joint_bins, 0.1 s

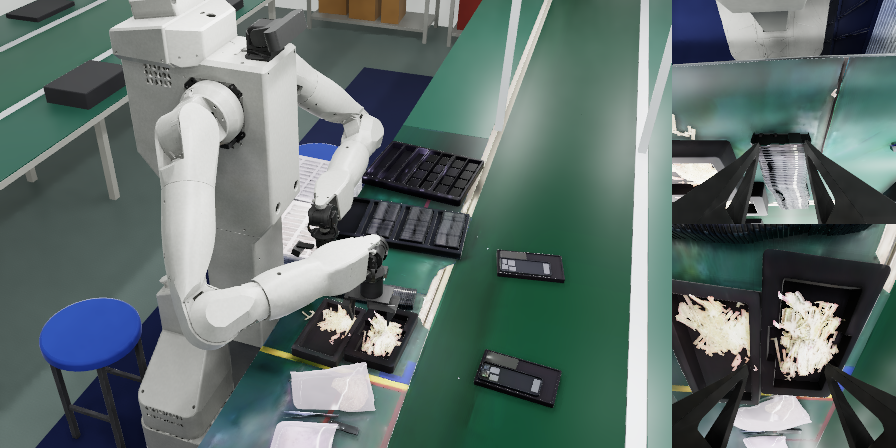R joints -32 -47 62 113 38 -53 85, 420 -133 70, 0 1 -100, 100 7 0, 89. L joints 35 41 -89 -125 -62 -6 85, 249 27 33, 10 0 -99, 3 100 0, 54. Camera 815 -1444 1299, -29 77 -56, 94 35 0

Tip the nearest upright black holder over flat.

128 128 128 128 128 128 128 253 126 128 130 128 127 127 128 155
